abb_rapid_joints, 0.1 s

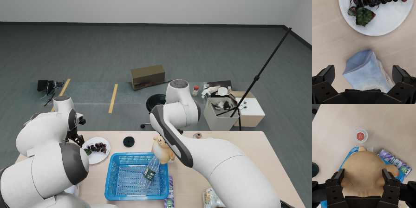R joints 6 -21 17 -127 7 107 28, 401 -56 386, -1 0 -100, -79 -61 1, 52. L joints 11 -3 18 -134 13 121 -8, 376 502 214, -24 6 -97, -26 -97 0, 85. Camera -74 1 1110, 68 4 -73, 8 -100 2
T_ROB_R: MoveAbsJ [6.2,-21.4,16.9,-127.5,6.7,106.5,27.6], vmax, fine, tool0;
T_ROB_R: g_MoveTo 51.8;
T_ROB_L: MoveAbsJ [11.1,-3.1,18.4,-134.3,12.5,120.7,-8.0], vmax, fine, tool0;
T_ROB_L: g_MoveTo 85.0;

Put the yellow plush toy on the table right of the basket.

T_ROB_R: MoveAbsJ [4.9,-22.4,14.2,-128.9,5.8,107.0,23.8], vmax, fine, tool0;
T_ROB_R: g_MoveTo 30.4;
T_ROB_L: g_MoveTo 84.6;
